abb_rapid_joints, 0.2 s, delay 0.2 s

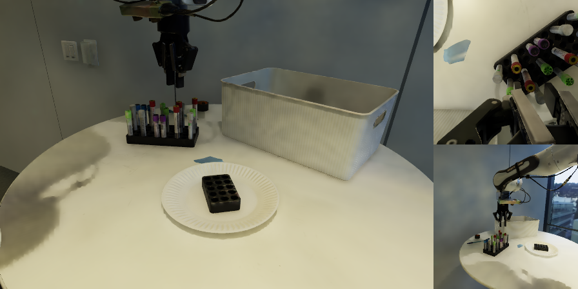R joints 6 3 -4 -104 -1 106 21, 571 16 167, -3 -1 -100, 32 95 -2, 30. Camera -57 -355 346, 83 34 -44, 39 -92 3
MoveAbsJ [5.7,3.0,-3.6,-104.1,-1.2,106.1,21.0], vmax, fine, tool0;
g_MoveTo 30.3;

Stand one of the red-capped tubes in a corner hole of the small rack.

MoveAbsJ [5.2,-0.6,-4.2,-112.0,-1.4,112.0,26.1], vmax, fine, tool0;
g_MoveTo 30.1;
